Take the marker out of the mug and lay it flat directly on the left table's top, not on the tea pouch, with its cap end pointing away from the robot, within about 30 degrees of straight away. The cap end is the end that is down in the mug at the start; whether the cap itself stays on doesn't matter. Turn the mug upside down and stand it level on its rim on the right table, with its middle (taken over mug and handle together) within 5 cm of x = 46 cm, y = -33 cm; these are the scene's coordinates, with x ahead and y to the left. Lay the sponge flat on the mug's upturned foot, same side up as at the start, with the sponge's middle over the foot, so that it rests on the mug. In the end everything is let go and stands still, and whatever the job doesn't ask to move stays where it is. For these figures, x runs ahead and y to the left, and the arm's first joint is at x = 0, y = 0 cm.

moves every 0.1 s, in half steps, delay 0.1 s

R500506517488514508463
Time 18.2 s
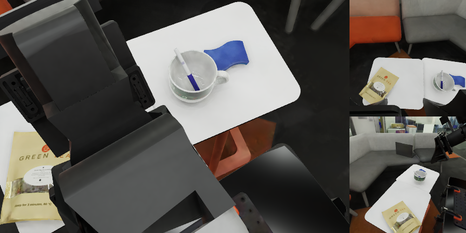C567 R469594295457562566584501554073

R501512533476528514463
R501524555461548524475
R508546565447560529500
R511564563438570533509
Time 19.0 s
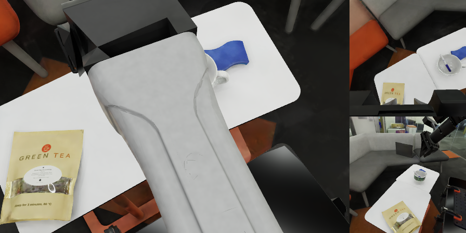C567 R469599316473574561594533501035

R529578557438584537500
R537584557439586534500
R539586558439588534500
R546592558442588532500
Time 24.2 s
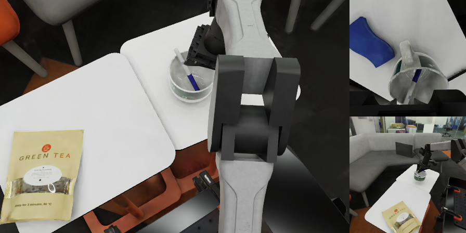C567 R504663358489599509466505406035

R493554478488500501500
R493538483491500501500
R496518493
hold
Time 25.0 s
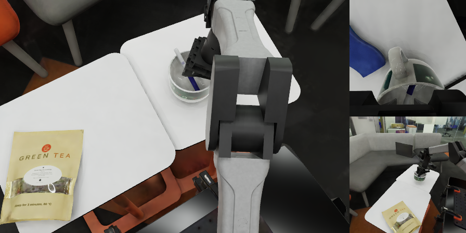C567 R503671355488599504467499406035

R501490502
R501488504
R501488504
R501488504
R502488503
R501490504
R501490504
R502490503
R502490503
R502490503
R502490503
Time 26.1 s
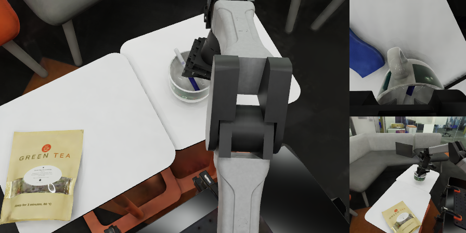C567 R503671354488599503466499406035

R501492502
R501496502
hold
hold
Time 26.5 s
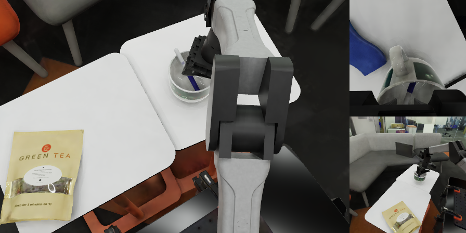C567 R503670355488599504466500406035

hold
R500502500500500500464
R498502501500500500464
R498502501500500500478
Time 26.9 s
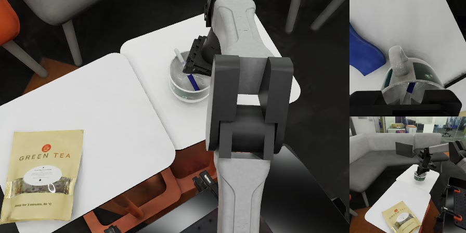C567 R502670355488599504466500406016

R501502502499500498491
R503502501499500498491
R503504501499500498491
R501512494
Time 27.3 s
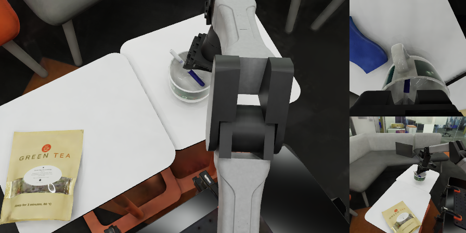C567 R502669356487599505466501406009

R503512493
R503512493
R503512493
R501488494
R500466493
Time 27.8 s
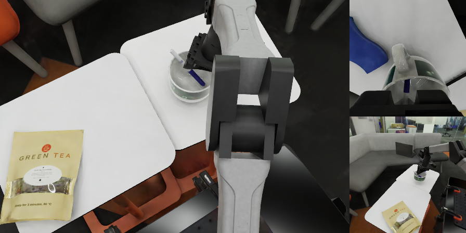C567 R503669355488599505466501406009

R499428491
R500392493
R494370492506490498491
R488358489514482495491
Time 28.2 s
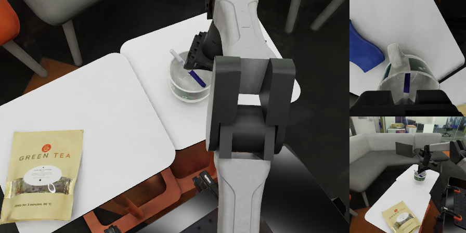C567 R503663353488599501466497406009

R471384486520460491491
R454422478523440487491
R437470475524420479491
R432504474525408476491
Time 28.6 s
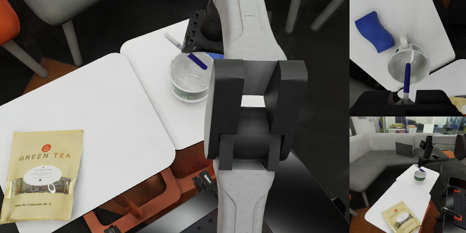C567 R499646352491599509483507402009

R436514481530402473491
R444504489537398473491
R452492496543398471491
R456484503547398470492
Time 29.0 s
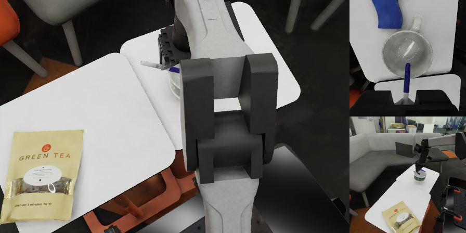C567 R488652343497599512530512405009

R457482505546398469492
R459486504545398467492
R462488501543398464492
R466490499542400462492
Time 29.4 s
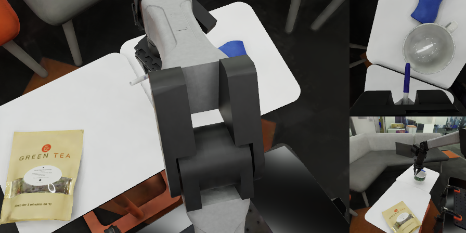C567 R481654338500596527573519434009

R468490500544402461492
R470488501544404461492
R468502502541408468492
R463516506538412474492
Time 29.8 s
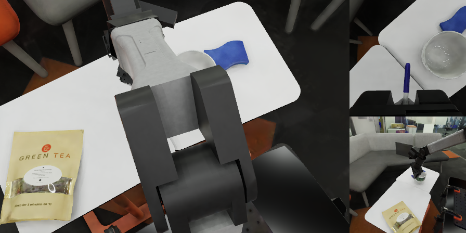C567 R476657332500592540597510478009

R458544506533418485492
R453564503529422493492
R451572506524432500492
R449580510522440504492
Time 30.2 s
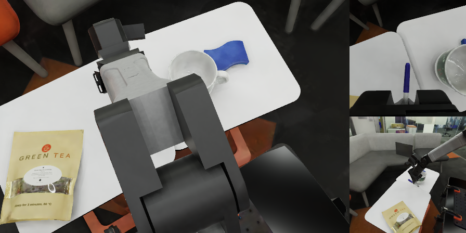C567 R473666328491588547599502516009

R457582512516456506492
R470584506511468505492
R479566505507480503492
R485550506507486503492
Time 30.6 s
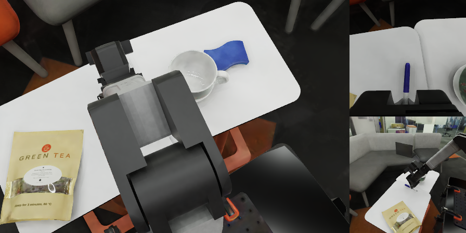C567 R469679329481585549594501535009

R487530506507490503492
R488520503505490504492
R489516498502492503492
R491518494501492502492
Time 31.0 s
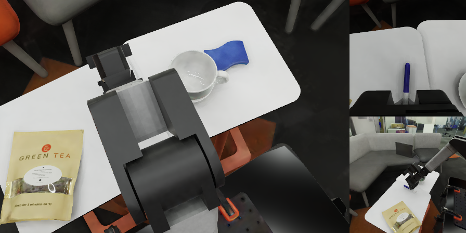C567 R468680330479583551593501536009

R493518490500492500492
R495520489498492501492
R497518488497494499492
R497514492
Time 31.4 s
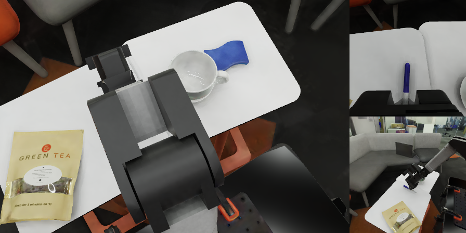C567 R468681330478583551593502538009

R497506495
R497504495
R499504496
R502504496
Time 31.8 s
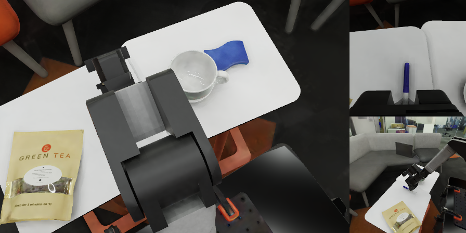C567 R467682330477583551592502539008

R502504496
R502502496
R502502496
R502502496
R502502496
R502502496
R502502496
R502502496
R502502496
R503502498
R502502496
R503502498
R503502498
R503502498497500499540
R503502498498500501540
R502500499500500500535
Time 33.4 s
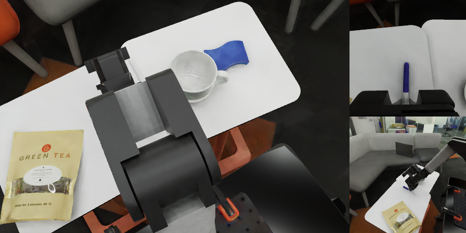C567 R467683329477584550592502539024

R497494507503500501513
R495490513
R496488515506502501500
R496488515506502501500
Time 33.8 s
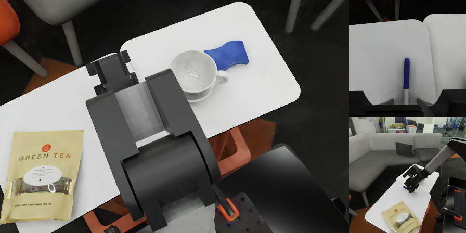C567 R468684327477585548592502540048

R496490515506502501500
R497490514506500501500
R498466508
R501444504
R511412502507500503500
R523382501508498504500
R547366509512492507500
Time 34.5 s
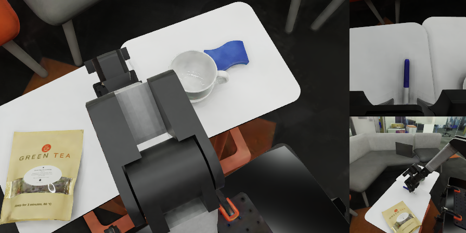C567 R468679328477584549592502540048

R577370518513488505500
R607384522512482507500
R618396521511478505500
R620414520512472507500
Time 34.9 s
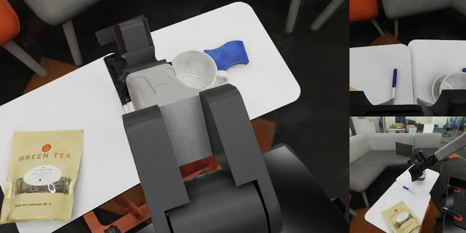C567 R479658335472578557591502542048

R617422522513466508500
R617442534518462512500
R620454545523460516500
R625472548524458518500
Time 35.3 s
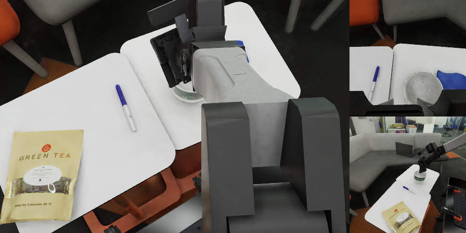C567 R502649341464573559587503550048

R624496547522458519500
R619518540518456519500
R612526533516456520500
R597542529516458520500
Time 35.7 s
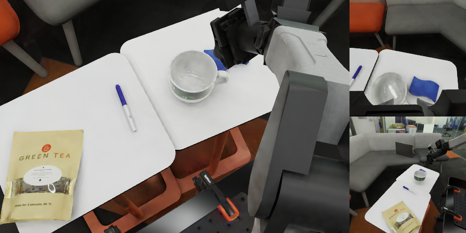C567 R527647352451561562579502561048

R583556523516460520500
R561590512512466518500
R545616506510470518500
R529622497506476515500
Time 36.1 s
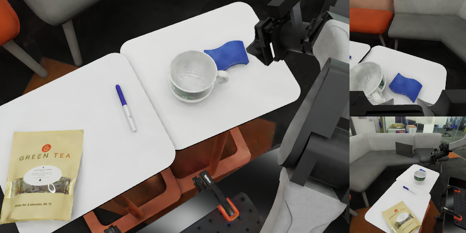C567 R545657360438552559570501572048

R526612499505480514500
R514564495505486511500
R505520497506490508500
R496490493504494507500
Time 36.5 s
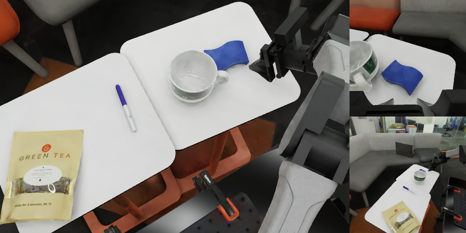C567 R550677360431548554563505577048

R496482501505496504500
R497488499
R499490498
R499492498
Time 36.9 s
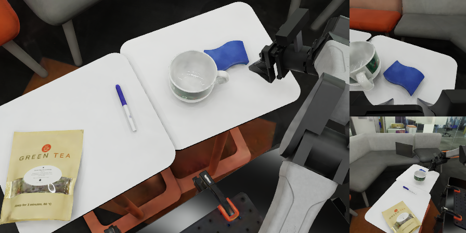C567 R550675361430546554562504578048

R502492499
R503494501
R503494501
R503494501
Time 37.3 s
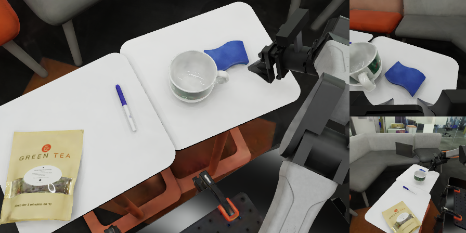C567 R550675360429545554562505578048

R504494499
R503494501
R503496501
R501496502
R501496502
R501496502
R501496502
R501496502
R501496502
R501496502
R501496502
R501496502
R501496502
hold
R482502517
R465508534
R444516553
R427526567
R428544561
R440570543493502497500
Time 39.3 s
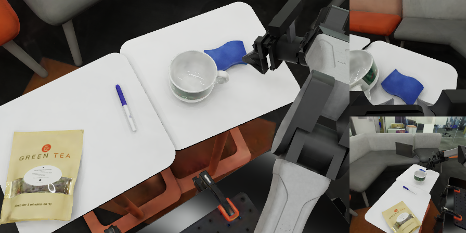C567 R543671368429544555561501579048

R468602510483506500500
R487618487478508500500
R501618477477510499500
R502610474480508499500
